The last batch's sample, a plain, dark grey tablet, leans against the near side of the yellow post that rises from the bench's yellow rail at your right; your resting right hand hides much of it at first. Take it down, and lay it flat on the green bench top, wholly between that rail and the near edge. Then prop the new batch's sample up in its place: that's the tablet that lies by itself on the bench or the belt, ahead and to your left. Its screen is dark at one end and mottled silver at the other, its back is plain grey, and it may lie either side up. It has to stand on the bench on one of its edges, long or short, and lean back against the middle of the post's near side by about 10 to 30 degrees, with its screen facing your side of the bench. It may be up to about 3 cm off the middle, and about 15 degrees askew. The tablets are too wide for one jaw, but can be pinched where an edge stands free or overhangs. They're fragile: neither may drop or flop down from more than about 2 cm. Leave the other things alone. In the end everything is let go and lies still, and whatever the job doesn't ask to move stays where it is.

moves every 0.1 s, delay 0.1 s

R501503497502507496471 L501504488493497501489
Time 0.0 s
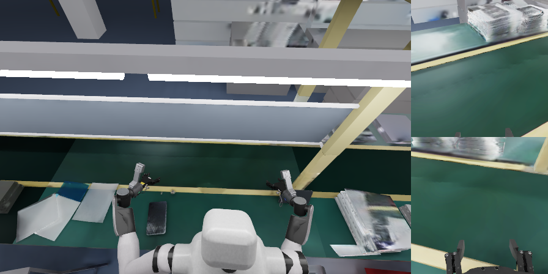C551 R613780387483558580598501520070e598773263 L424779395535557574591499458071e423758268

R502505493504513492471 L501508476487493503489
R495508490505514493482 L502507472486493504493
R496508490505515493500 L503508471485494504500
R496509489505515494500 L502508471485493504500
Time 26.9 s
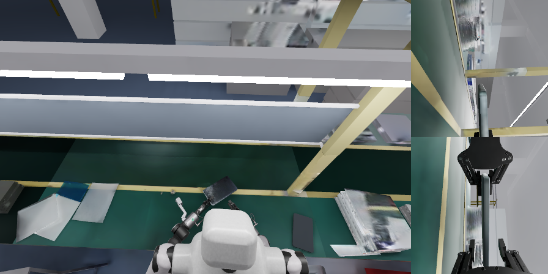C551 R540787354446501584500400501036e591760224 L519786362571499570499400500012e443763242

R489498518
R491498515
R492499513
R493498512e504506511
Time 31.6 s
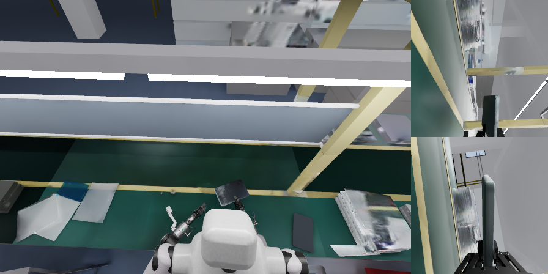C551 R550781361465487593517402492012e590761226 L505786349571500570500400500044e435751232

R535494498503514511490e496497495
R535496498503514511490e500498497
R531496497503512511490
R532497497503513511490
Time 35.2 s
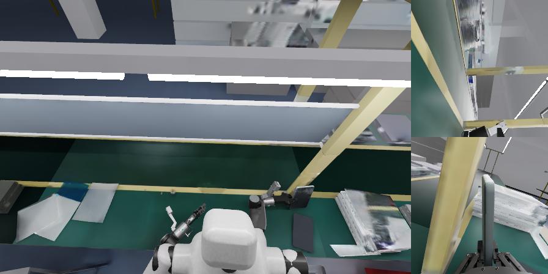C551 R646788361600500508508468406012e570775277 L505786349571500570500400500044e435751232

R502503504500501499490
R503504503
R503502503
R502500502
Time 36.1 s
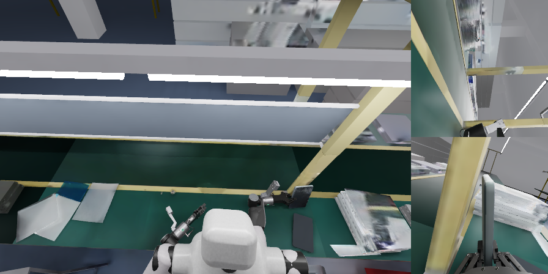C551 R646790362600500507507468406012e571774280 L505786349571500570500400500044e435751232

hold
hold
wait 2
R500500500499500500524
R500501500499500500524
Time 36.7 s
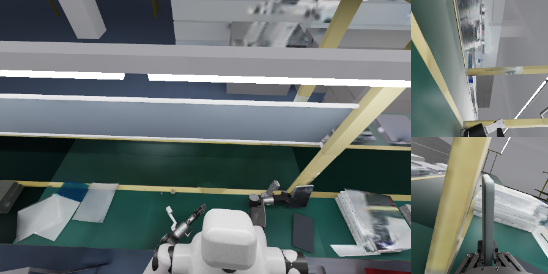C551 R647790362600499507507468406014e571774280 L505786349571500570500400500044e435751232

R500502500500500501519
R500503500
R489501499500496501500
R479499499500492500500
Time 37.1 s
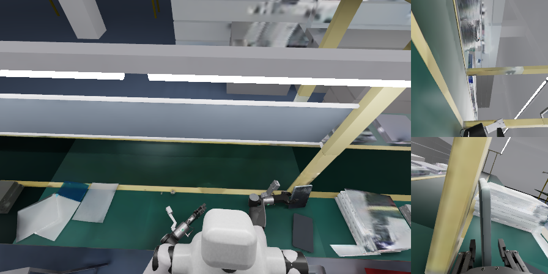C551 R646789363600499508508468406035e571774279 L505786349571500570500400500044e435751232

R472500497499490500500
R472500496499489501500
R473499495500488501500
R476499494501489501500
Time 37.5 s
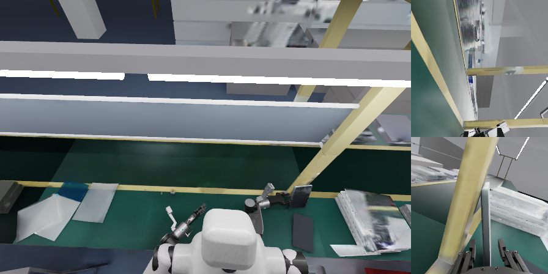C551 R635787362597499525523469408035e569775268 L505786349571500570500400500044e435751232

R480500494501491501500
R489501496500495501500e509500484
R491501497500495501500e512500487
R490497498500494500500
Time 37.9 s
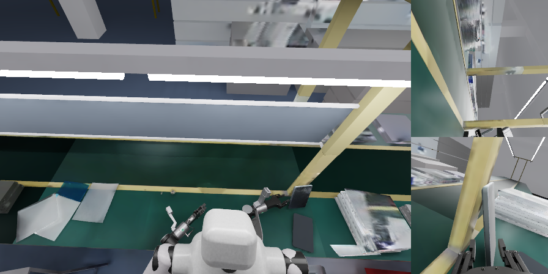C551 R630787361594500533532471410035e570775260 L505786349571500570500400500044e435751232

R489500497500495500500
R491501497500496500500
R493501498500496501500
R493500498500496501500
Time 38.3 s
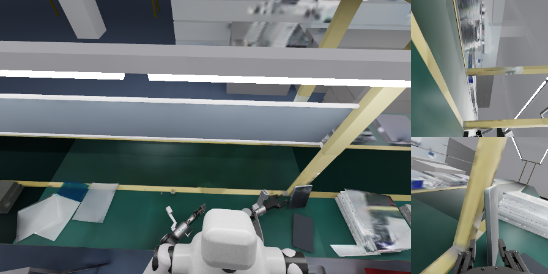C551 R626786360592500539538472412035e572774255 L505786349571500570500400500044e435751232

R493500498500497500500e509499492
R493500498500497500500e509499492
R495500499
R497502499
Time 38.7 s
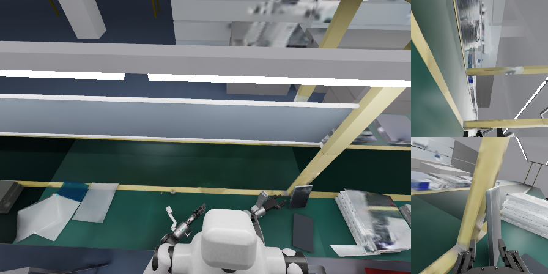C551 R624786359590499543541472413035e574774253 L505786349571500570500400500044e435751232

hold
hold
hold
hold
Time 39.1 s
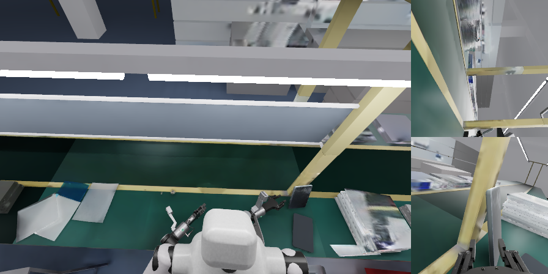C551 R624786359590500543542472413035e574774252 L505786349571500570500400500044e435751232

hold
hold
hold
hold
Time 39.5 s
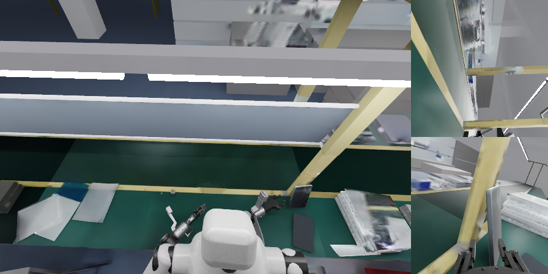C551 R624786359590500544542472413035e574774252 L505786349571500570500400500044e435751232

hold
hold
hold
hold
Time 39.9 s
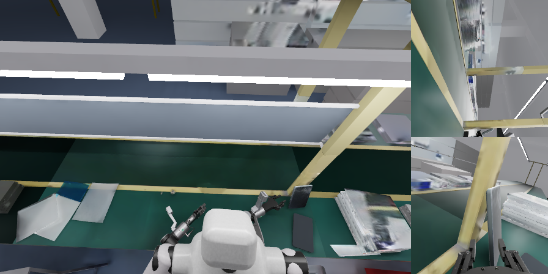C551 R624786359590500544542472414035e574774252 L505786349571500570500400500044e435751232

done
